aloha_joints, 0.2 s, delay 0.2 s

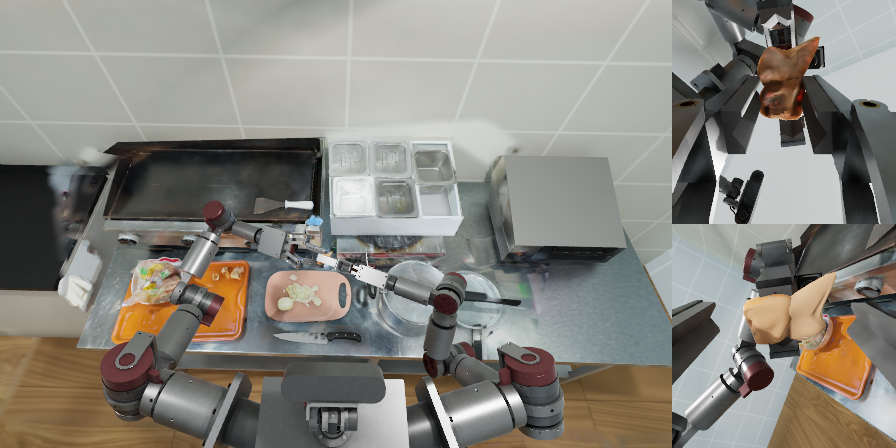R joints 133 -104 -81 -112 41 89 34, 375 37 485, 42 89 -18, 36 -35 -86, 80. L joints 21 85 -74 -32 -123 94 -63, 376 47 484, -42 -89 19, 77 -25 59, 28. Camera -109 -4 1399, 55 1 -83, 3 -100 1
[0.369, 1.476, -1.293, -0.567, -2.140, 1.635, -1.094, 0.33, 2.323, -1.808, -1.413, -1.947, 0.714, 1.546, 0.594, 0.97]

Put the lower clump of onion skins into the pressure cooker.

[0.369, 1.476, -1.293, -0.567, -2.140, 1.635, -1.094, 0.21, 2.326, -1.808, -1.413, -1.947, 0.713, 1.546, 0.593, 0.94]
